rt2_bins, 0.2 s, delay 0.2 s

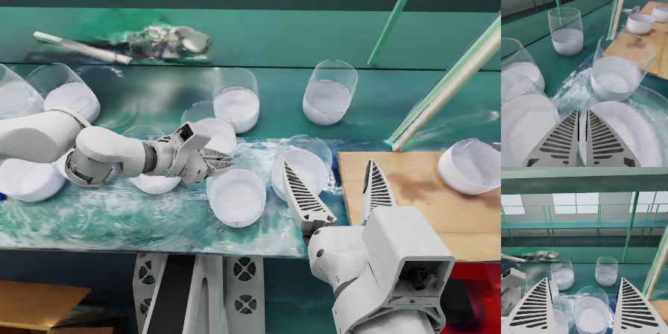R 122 -343 413, 94 -2 -35, -2 -100 -2, 119. L 283 -171 146, 34 -59 -73, -87 -49 0, 13. Base. Camera -47 -223 747, 46 -1 -89, -3 -100 -1

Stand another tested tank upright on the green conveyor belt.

0 128 128 128 128 128 128 3 126 131 128 131 129 128 255 128 128 128
